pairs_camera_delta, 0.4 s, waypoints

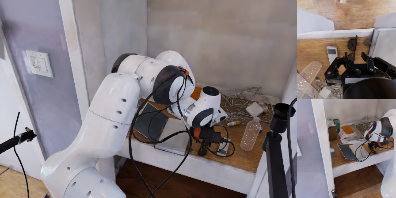R 274 218 1197, 6 74 67, -92 -22 33, 62. Camera 889, 0 -83 -56

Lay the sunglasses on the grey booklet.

position x=+3 y=+11 z=+11 rotation rx=+0.5 ry=+0.9 rz=+0.0 grip=-4
